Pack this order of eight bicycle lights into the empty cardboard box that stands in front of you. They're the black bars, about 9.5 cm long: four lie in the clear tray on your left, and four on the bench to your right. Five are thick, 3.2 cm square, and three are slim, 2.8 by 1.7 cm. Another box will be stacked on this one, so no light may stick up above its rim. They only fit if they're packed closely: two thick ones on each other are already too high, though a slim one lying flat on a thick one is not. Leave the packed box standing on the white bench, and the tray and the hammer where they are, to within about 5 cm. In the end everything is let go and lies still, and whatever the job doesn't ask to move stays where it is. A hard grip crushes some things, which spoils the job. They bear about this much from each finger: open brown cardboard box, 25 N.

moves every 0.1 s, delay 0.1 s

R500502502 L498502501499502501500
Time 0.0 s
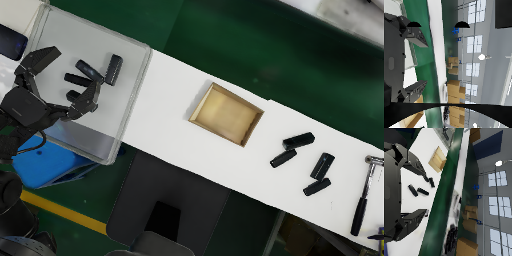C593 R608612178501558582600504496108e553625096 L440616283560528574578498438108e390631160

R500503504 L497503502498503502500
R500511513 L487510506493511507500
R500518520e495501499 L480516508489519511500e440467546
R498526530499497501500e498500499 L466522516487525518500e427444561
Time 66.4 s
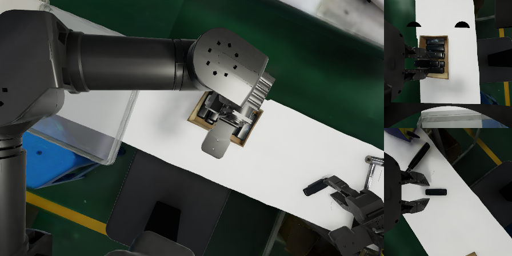C593 R610667191505600502453501588045e604567114 L518652257501600500412501547028e442567258

R484517492498500505500 L496526498500501501490
R488516494498500503500 L496528499
R494512498 L498525498
R498510500 L498518499
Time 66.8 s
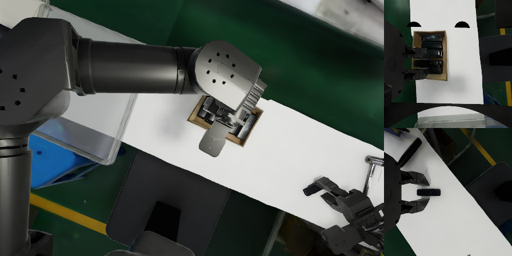C593 R605673188500600500453501588045e604568115 L517661256501600500412501548028e443571258

R499511500 L498512499
R499508500 L499508501
R499505500 L499508500
R500502501500500500460 L499506500
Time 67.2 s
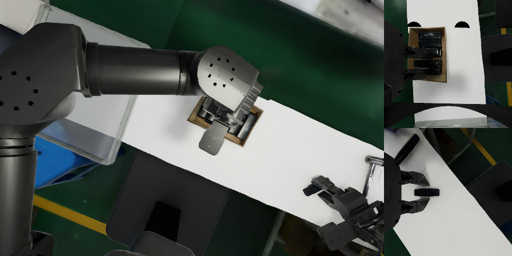C593 R605676188500600499453501588045e605569116 L517665256501600500412501548028e444573257

R500501501500500500460 L499504500
R499501501500500500464 L499502500500500500514e498506500
R499501501500500500474 L498502500500500500507e497506500
R499501500500500500473 L498501499499500500506
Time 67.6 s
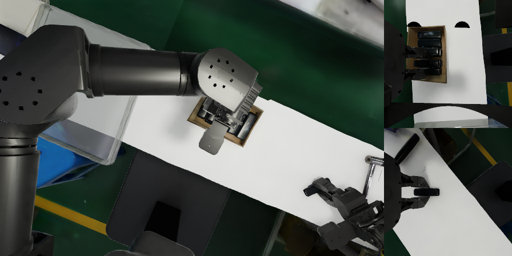C593 R605677188500600499453501588027e605569116 L517667256501600500412500548031e444575257

R499500500500500500473
hold
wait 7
R500498500 L500497500
R500496500 L500494500
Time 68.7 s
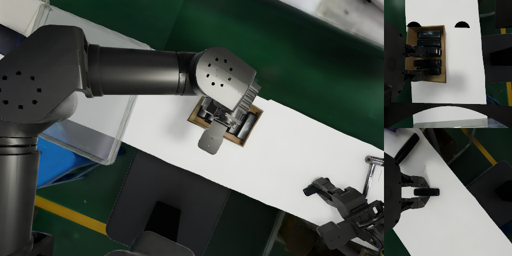C593 R605677189500600499453501588027e605569116 L517667256501600500412501548034e443575257

R500483500 L501482500
R501471502501500499490 L501471500
R502458506503500497490 L494463503501499499500
R500452507503499497490 L486462505501498499500
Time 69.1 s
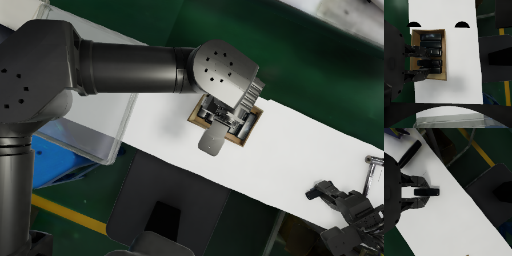C593 R604670187501600498453502588027e604567114 L516659256500600499412500548034e441572258

R489455516503497498490 L468471512501495500500
R478462524503495498490 L454480516500493500500
R462476535502491499490 L441489519500491500500
R453486543502488500490 L437493520500491500500
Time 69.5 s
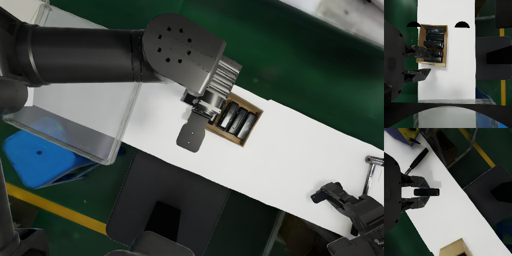C593 R598655193504600500449502586027e604566113 L501649262500600500408500540034e425567259

R446494546501487501490 L435495521500491500500
R445496546500487501490 L435495520500491500500
R444497547500486501490 L435495520500490500500
R444497547500487501490e498526561 L436494521500490500500
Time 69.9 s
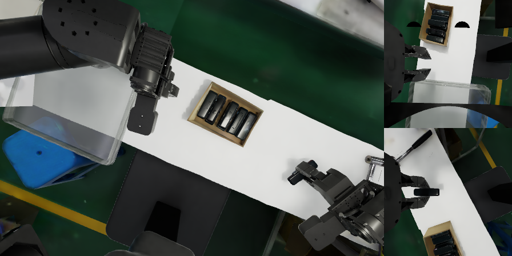C593 R580653208503600500436502577027e607569129 L478647269501600500404501529034e403566256

R445497547500487501490e492529562 L442495519501491500500e458495479
R442500545500487503490 L448495518501492500500e466496480
R445499546500488502490 L465496512500495500500
R446498546500488501490 L478498508500497500500
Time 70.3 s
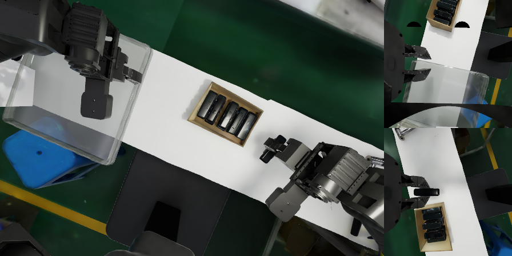C593 R555653228501600500422501562027e603579157 L452645278501600500401501516034e385565248

R452497540500489500490 L492499503
R459497535500490500490 L497499502
R475498523500494500490
R487498513
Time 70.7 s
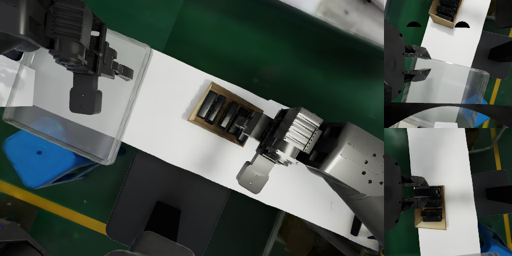C593 R538653242501600499414501550027e594583177 L448645279501600500401501514034e382565246

R497498505e499489507
R499497503e501489503
R503497503
R502498502
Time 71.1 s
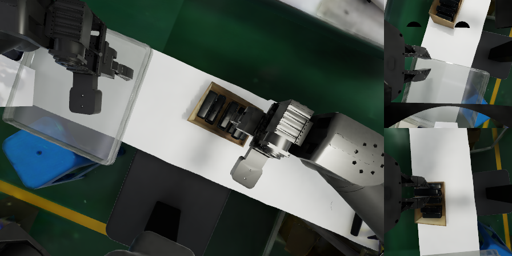C593 R535653244501600499413501549027e592581181 L448645279501600500401501514034e382565246

R501498501
R501498502
R501499501
hold
hold
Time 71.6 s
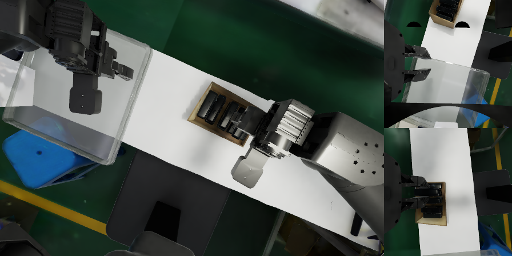C593 R536652244501600500413501549027e592581181 L448645279501600500401500514034e382565246

hold
R503502502
R505505504
R505516504
R503525503e498502502
R500529499e497503502
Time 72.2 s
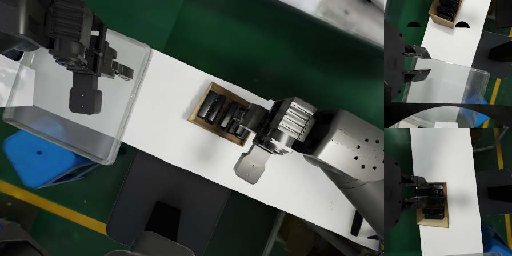C593 R537656246501600500413500550027e592581181 L448645279501600500401500514034e382565246

R501525499
R500517500
R499512499
R499509499
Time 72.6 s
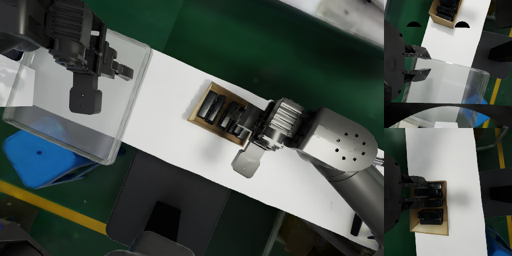C593 R538664246501600500413501550027e591583181 L448645279501600500401501514034e382565246

R499509499
R499507499
R499505500
R498503500500499500514
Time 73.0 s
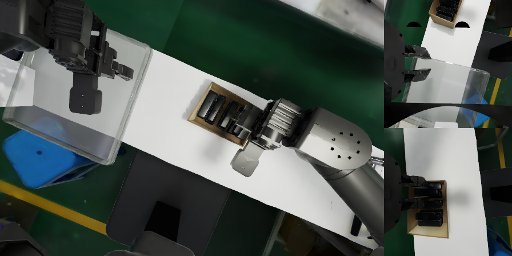C593 R538666246501600500413501550027e591584181 L448645279501600500401501514034e382565246

R498502500500499500507
R499501500500499501506
hold
hold
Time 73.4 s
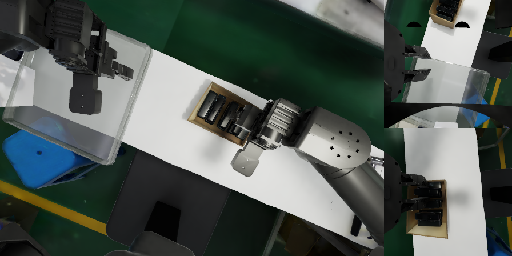C593 R538667246500600500413501549034e591584182 L448645279501600500401501514034e382565246

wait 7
R500497500
R500494500
R500482500
R500471501
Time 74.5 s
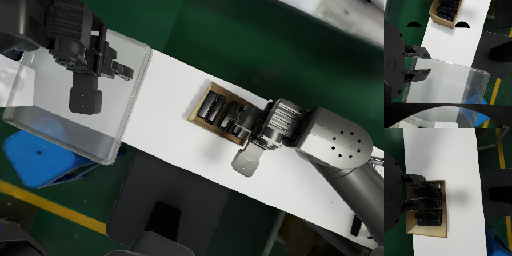C593 R538666245500600499413500549034e591583181 L448645279501600500401501514034e382565246

R509462500
R518460498501498499500
R537466495501496499500
R548474492501495500500
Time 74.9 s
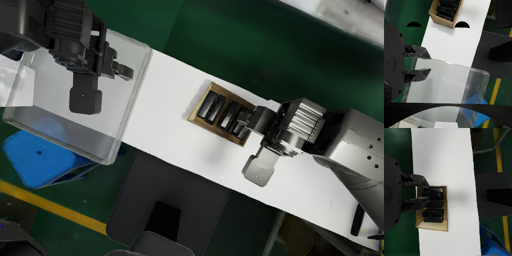C593 R542652244500600499411501546034e594578178 L448645279501600500401501514034e382565246

R553483492501496500500
R547488493501496499500
R530493495
R516495498
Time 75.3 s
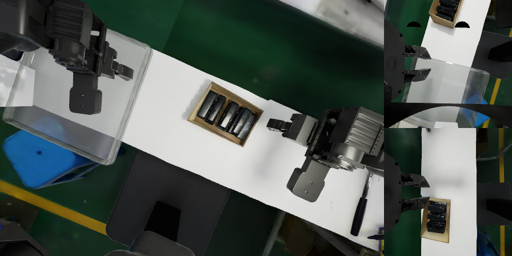C593 R561646240500600500409501540034e599573171 L448645279501600500401501514034e382565246

R505497500e501491500
R503498501e500491501
R502499500
hold
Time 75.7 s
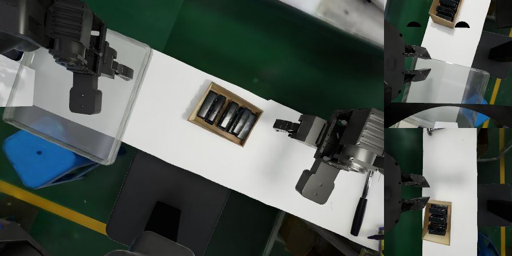C593 R563646240501600500408501540034e600571170 L448645279501600500401501514034e382565246

hold
hold
hold
hold
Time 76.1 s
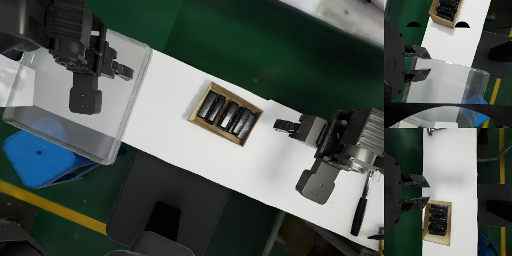C593 R563646240501600500409501540034e600571170 L448645279501600500401501514034e382565246

hold
hold
hold
hold
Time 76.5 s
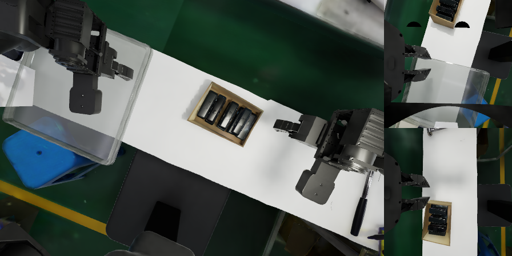C593 R563646240501600500409501540034e600571170 L448645279501600500401501514034e382565246

hold
hold
hold
hold
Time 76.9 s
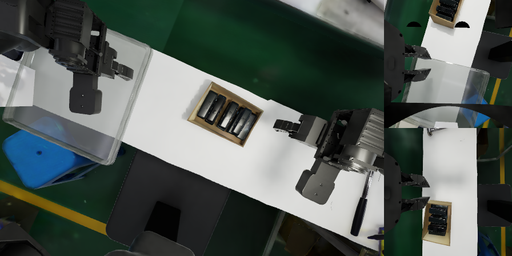C593 R563646240501600500409501540034e600571170 L448645279501600500401501514034e382565246

done
